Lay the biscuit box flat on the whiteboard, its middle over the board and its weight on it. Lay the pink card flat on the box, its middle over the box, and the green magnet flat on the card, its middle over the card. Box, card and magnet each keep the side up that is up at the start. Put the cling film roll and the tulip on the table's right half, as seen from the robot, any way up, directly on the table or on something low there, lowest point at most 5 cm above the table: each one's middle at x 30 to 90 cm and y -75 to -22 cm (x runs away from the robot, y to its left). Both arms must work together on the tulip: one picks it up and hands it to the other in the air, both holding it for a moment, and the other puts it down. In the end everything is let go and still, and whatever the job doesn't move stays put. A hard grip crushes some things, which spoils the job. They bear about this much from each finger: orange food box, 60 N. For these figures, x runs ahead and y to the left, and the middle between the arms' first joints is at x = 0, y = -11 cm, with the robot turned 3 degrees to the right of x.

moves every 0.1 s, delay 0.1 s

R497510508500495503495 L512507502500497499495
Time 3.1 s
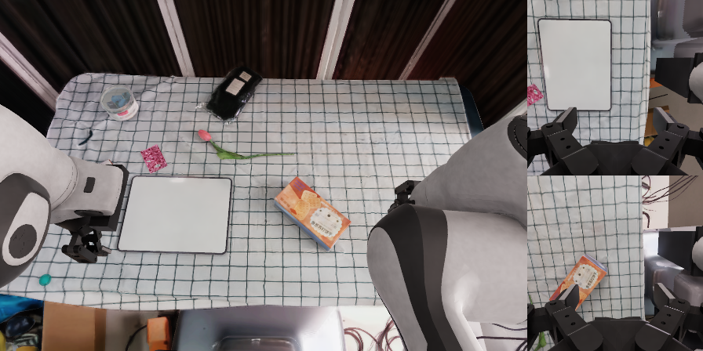C566 R561641285500600500494500400085e553558167 L433642289502600499499499400085e428559171

R495521517500491506495 L524515504500494497495
R492531524500487509500 L536522506500491496500
R490539528498485511500 L543528506499489496500
R489542529497484512500 L545531506499488496500
R488542530497484512500 L544531506499487496500
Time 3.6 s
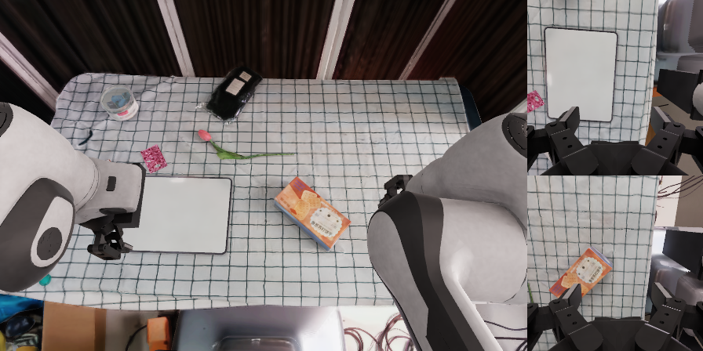C566 R559647291494600501506501400080e556556174 L442647291506600500506500400080e428558173

R489540532497484512500 L543531506499487495500
R489538533497484511500 L543530506499487495500
R490537534497484511500 L543530506499487495500
R490537534496484511500 L543530506500488496500
R490538535496483511500 L543530506500488496500
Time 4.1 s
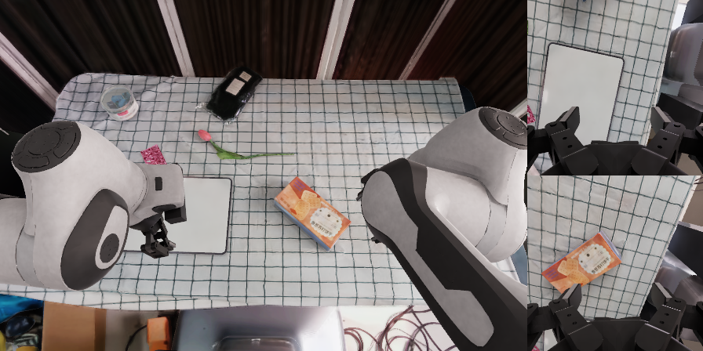C566 R555662301480598495528501404080e559551196 L458657294512599503521500402080e429555181

R491539536496483510500 L543530506500488496500
R491539536495484510500 L543531506499487495500
R491540536495484510500 L542531506499487495500
R491540536494484510500 L542531506499487495500
R491540534493483510500 L543532506500487496500
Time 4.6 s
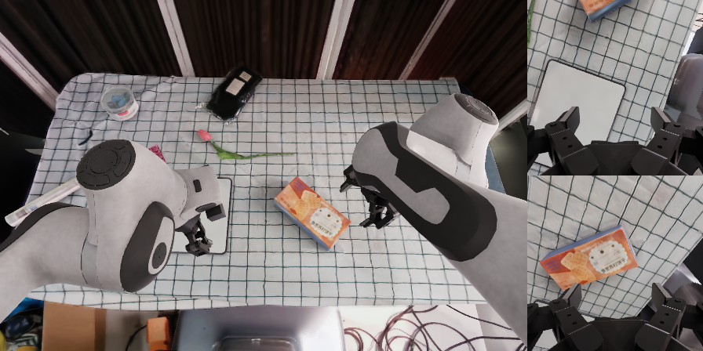C566 R552674311471595487544501410080e557552217 L472665296517598507533501406080e431552189

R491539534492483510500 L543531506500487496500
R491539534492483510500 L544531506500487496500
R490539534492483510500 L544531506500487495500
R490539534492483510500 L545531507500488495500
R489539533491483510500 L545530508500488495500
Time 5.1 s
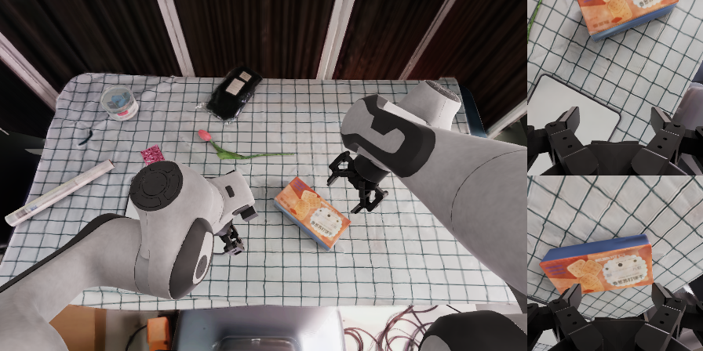C566 R549687321466590473561500421080e554560241 L486674298520597512546502411080e435551201

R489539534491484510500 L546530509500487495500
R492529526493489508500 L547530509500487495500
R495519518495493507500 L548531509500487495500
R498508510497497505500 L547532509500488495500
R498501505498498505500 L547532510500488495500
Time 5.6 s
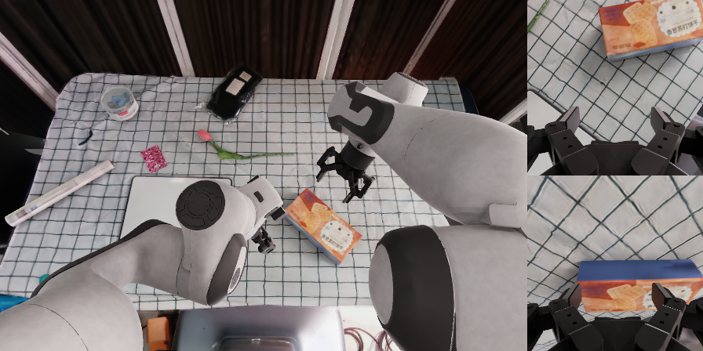C566 R546698330466586461573498431080e553572258 L501682301522596519558502419080e441551215

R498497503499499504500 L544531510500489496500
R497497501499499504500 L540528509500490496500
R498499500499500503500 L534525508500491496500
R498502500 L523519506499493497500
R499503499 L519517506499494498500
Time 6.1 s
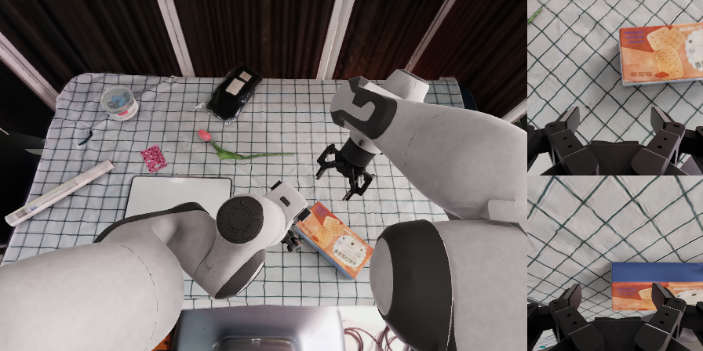C566 R546697331464584460573500432080e554573259 L514690303524594523567501426080e446555230

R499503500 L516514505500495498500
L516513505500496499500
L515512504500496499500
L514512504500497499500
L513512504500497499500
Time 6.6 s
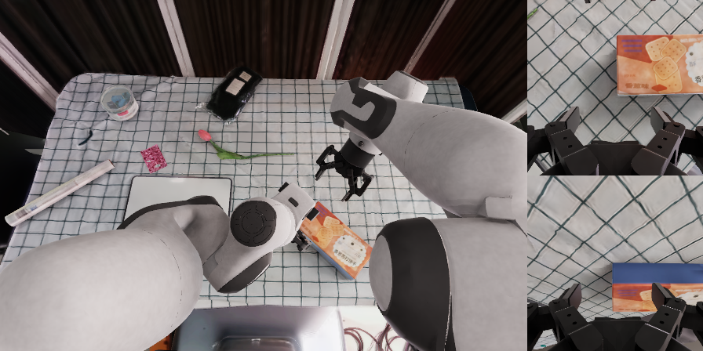C566 R546698331463584460573500432080e554574260 L519693304524594525571500430080e450557234

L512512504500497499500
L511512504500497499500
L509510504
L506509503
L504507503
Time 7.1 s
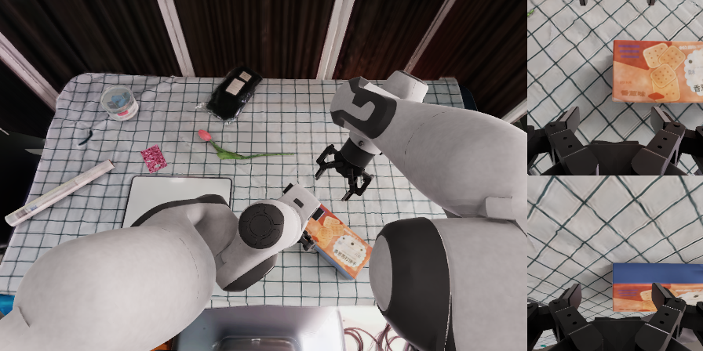C566 R546698331463584460573500432080e554574260 L522695305525593526573500431080e453559236

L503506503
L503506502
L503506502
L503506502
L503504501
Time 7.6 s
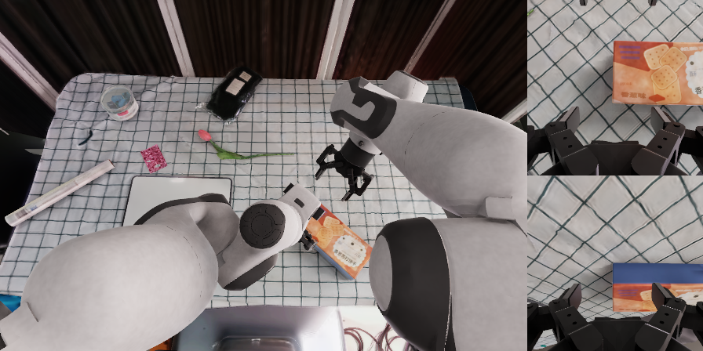C566 R546698331463584460573500432080e554574260 L522696305525593526573500432080e454559236

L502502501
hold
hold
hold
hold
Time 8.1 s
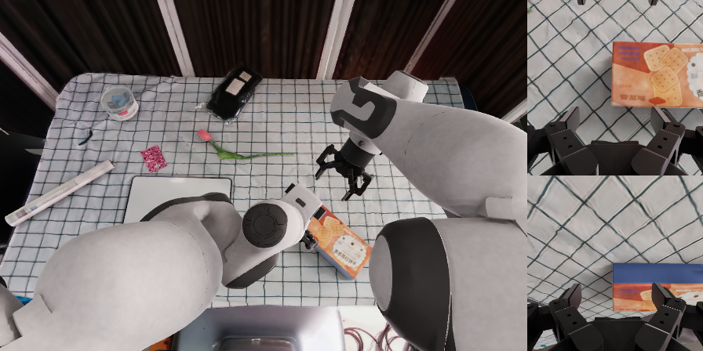C566 R546698331463584460573500432080e554574260 L523697306525593526573499432080e455560237

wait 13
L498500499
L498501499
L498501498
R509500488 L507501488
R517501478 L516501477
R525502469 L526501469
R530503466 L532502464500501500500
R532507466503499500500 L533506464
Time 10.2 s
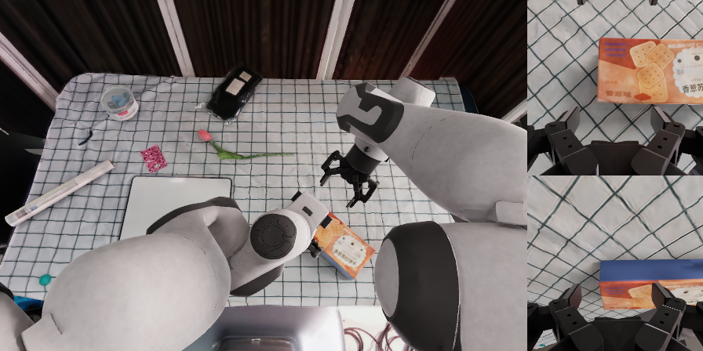C566 R550698324462583459572498430080e555572258 L528697298525593526573500431080e458560234

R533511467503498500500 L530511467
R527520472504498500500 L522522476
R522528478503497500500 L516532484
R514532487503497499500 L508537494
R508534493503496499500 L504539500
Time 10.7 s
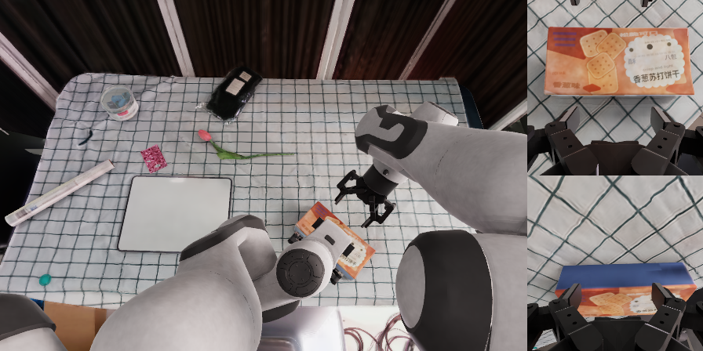C566 R558703314461583460570498429080e557569255 L536701287525594525572499431080e464561229

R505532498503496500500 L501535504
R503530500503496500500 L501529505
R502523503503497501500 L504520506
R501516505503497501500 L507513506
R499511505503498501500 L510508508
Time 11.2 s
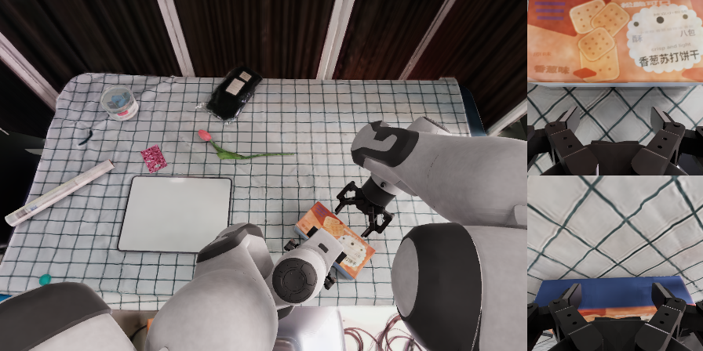C566 R560710310463583459571497430080e558571257 L534711286524594525572500431080e472566231

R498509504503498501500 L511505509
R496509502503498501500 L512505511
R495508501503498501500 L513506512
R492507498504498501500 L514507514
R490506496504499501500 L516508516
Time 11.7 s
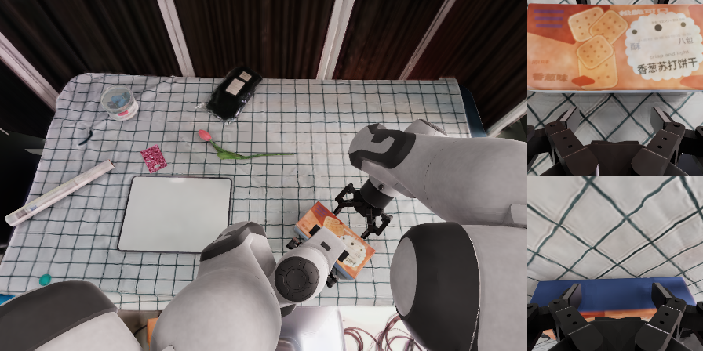C566 R559711309463583458571497430080e557571257 L536710287525593526572500431080e472566232

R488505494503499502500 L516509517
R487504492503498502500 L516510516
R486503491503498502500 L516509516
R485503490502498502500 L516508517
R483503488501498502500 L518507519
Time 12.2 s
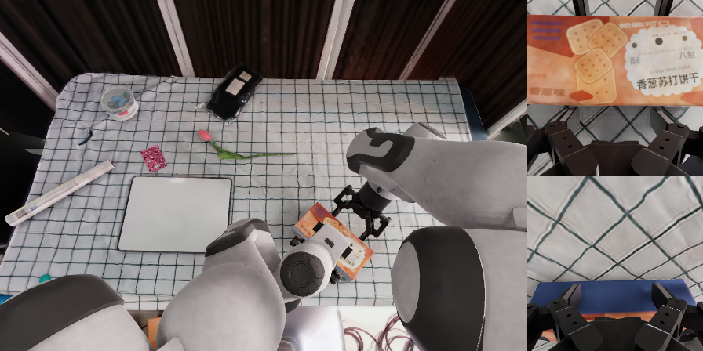C566 R558712308464584461571498430080e557570256 L538710289525594525572500431080e473567233

R481503486500498503500 L519506522
R479503484500498503500 L521506524
R478503483500498503500 L522505525
R478503483499498504500 L522505525
R478503483498498504500 L522505525
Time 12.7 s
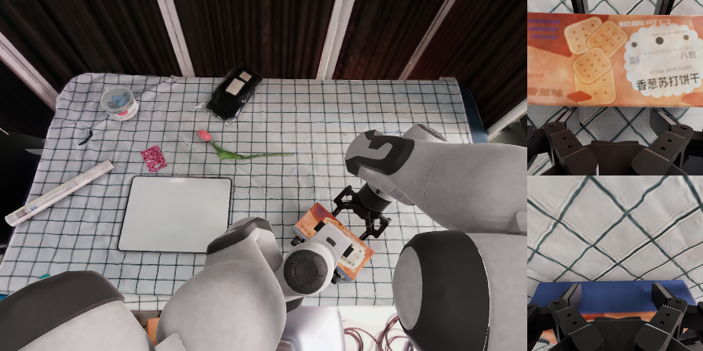C566 R558712308465586463571498430080e557569255 L538711289523594524573500431080e473567234

R478503483498498504500 L522504525
R478503483498498504500 L522504525503500498500
R478503483498498504500 L521504525503500498500
R478503483498498504500 L521504525503500498500
R478503483498498504500 L522504525503500498500
R478503483498498504500 L521504525503500498500
R473486484497499504500 L516487526503501498500
R467469485497500505500 L510470527502503498500
R454467487497503505500 L496467530502506498500
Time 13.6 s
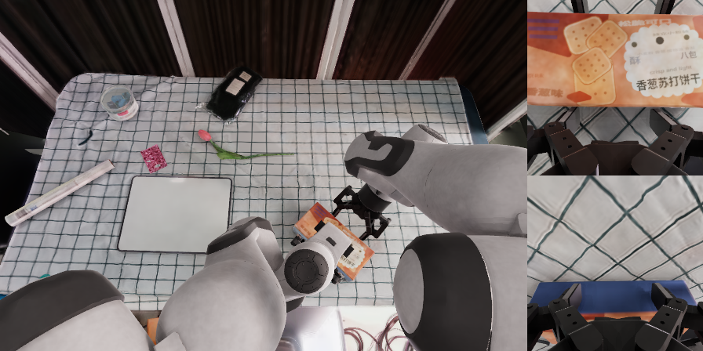C566 R558711309465586464571499429080e557568253 L538711289523594524572500431080e472567234

R443469488497506504500 L484465532503508497500
R440477486496507504500 L480468530504509496500
R435487484495508504500 L476473528504509496500
R435495484495509504500 L476476526503510495500
R440500486495509503500 L482477525504510495500
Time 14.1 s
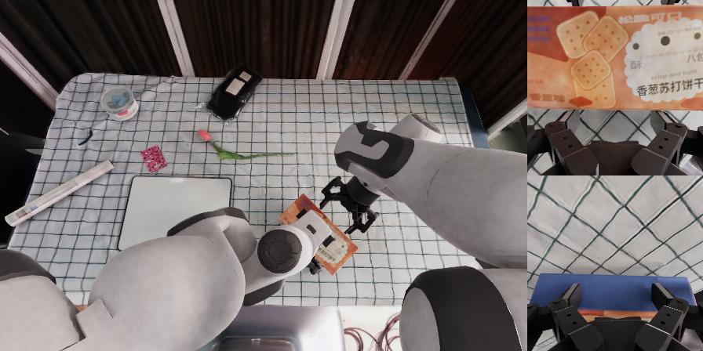C566 R546701311461586468566501425080e554563247 L525707293522595520567500425080e460563238

R439502489496509503500 L481477527504510494500
R438502491497509502500 L480478528505511494500
R441501491497509502500 L484478528505510493500
R439500492498509502500 L483478528505511493500
R438500493498509502500 L483478528506511493500
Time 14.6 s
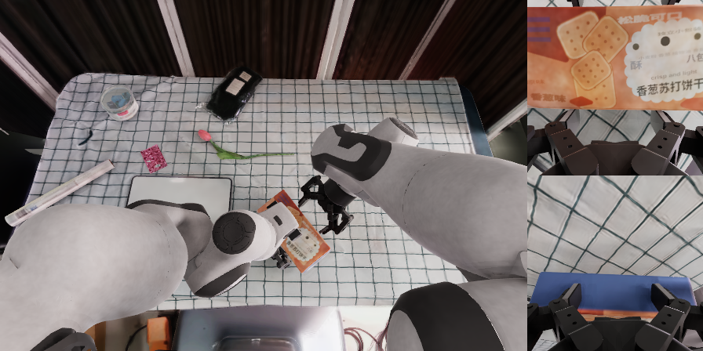C566 R531701311457585471556501417080e551562245 L508706296524596516558499418080e445560243

R441500493498509502500 L487478527506510493500
R439500494498509502500 L485479527505511494500
R437501495498509501500 L485480526505511494500
R440501495498509501500 L488481526504511494500
R438501496498509501500 L488483525504511493500
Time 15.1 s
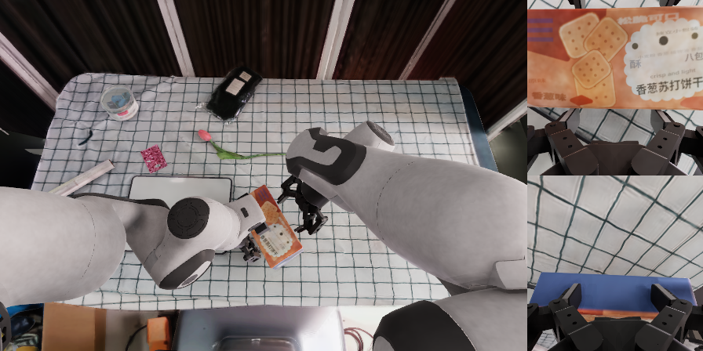C566 R516701312453585476546501411080e548562244 L491704300526596514549500413080e429559244

R437500497498509502500 L487484525503512493500
R441500497498509502500 L492484524503512492500
R439500498498509502500 L490484524502512491500
R437500499498509501500 L489484523502512491500
R440501500499508501500 L492484523502512491500
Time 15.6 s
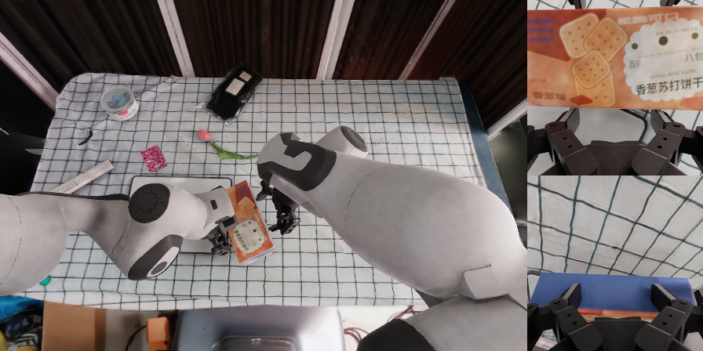C566 R500700313450585482535500407080e544562243 L475703304526596512538501408080e414560242

R438501502499509501500 L490484524502512491500
R436501504499509502500 L489483524502512491500
R439502505499509502500 L492482524502512491500
R436502507499509502500 L489482524502512490500
R434502509499509502500 L487482525502512490500
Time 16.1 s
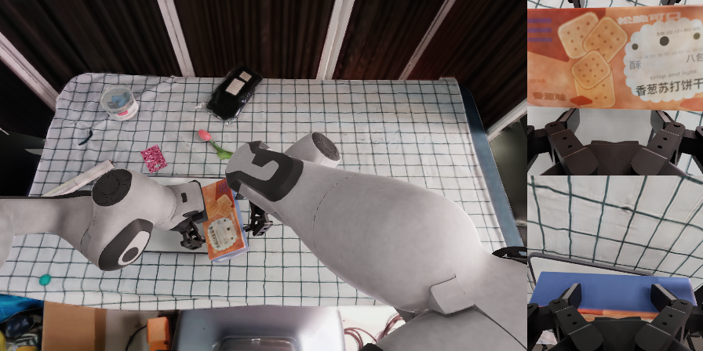C566 R486699313449585487524500403080e539562242 L459703307527596508527500404080e399563238

R436503510499508502500 L490482524502511490500
R434503511500508503500 L488482523502512490500
R432503511500509503500 L486482523502512491500
R436504511500509503500 L490483521502512491500
R433505512500509502500 L488485521502512491500
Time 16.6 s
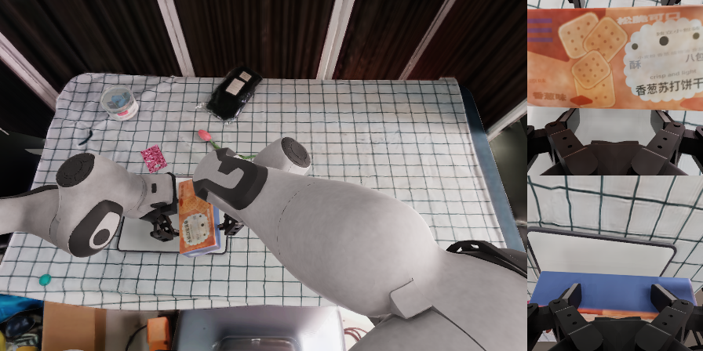C566 R471698314448585493513500401080e535564243 L444702312528596504516499401080e386567233

R432506513500509502500 L486487521502512491500
R441506512500507503500 L496487518502510491500
R444513512500507503500 L500495516502510491500
R447520512500506503500 L503504515501509491500
R455527511500505503500 L511512512501508491500
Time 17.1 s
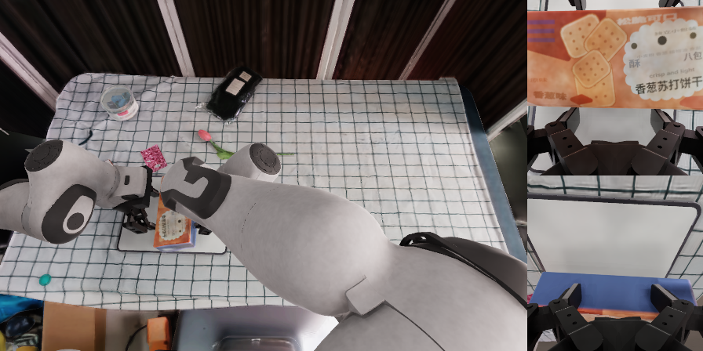C566 R458699315448585498503500400080e529567245 L430702315528596501506499400080e379572229

R461531511500503503500 L518519510501506491500
R468529510500502503500 L525519508500505491500
R472524512501501504500 L529516509501504491500
R473515512502500504500 L528509509501503492500
R473507513502500505500 L526505509502502492500
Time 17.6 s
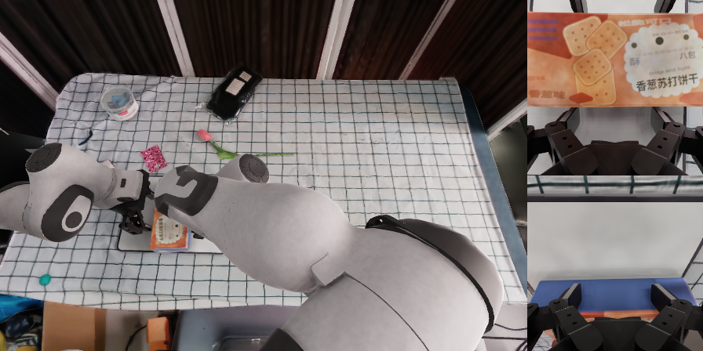C566 R455710315450586499499498400080e525572250 L427709316530595499502498400080e375576232

R478501512502500505500 L519501509502502492500
R485500512502499505500 L512501508502502492500
R492500511502499505500 L506500508502502492500
R497500511502499504500 L501500507502501493500
R500500510502499504500 L497500507502501493500
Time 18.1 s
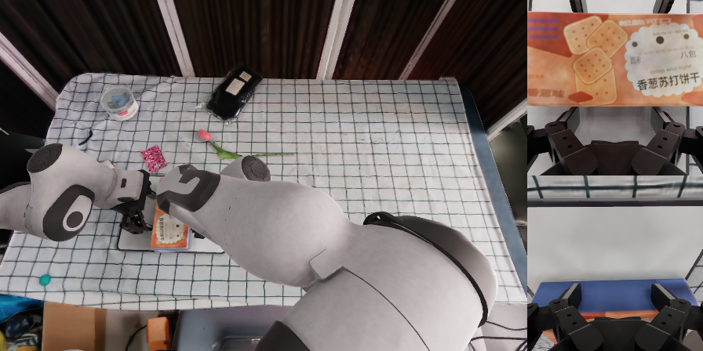C566 R455710316448586499499498400080e525573251 L427709316531595499501498400080e375577233

R501501509502499503500 L496499507501501494500
R502501507502498503500 L494499508501501495500
R503501506502498503500 L494498508501501495500
R505501504501498502500 L493498508501502495500
R506501503501498502500 L492498507501502495500
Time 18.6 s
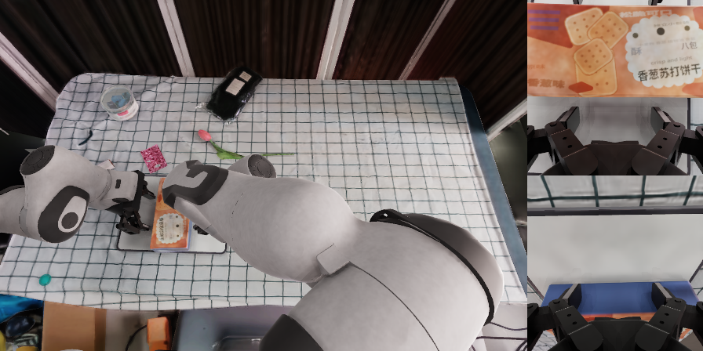C566 R457710317447585501498499400080e526573252 L424710317532595500502499400080e373578232

R507501502501497502500 L492498506500502495500
R505500501501497502500 L495498506500502495500
R502500500501497502500 L498498506500501495500
R500499500501497502500 L501498506500501495500
R498498500501497503500 L502498506500501495500
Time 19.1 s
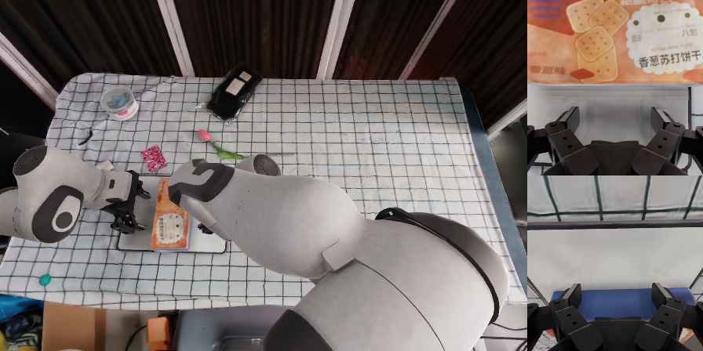C566 R459711318448585501497499400080e527573252 L422710317532595500501500400080e372579230

R498498500501497503500 L502498506500502496500
R498498500501497503500 L502498506500502496500
R498498501 L502498505500501496500
R499499501 L502498504500501497500
L502499502
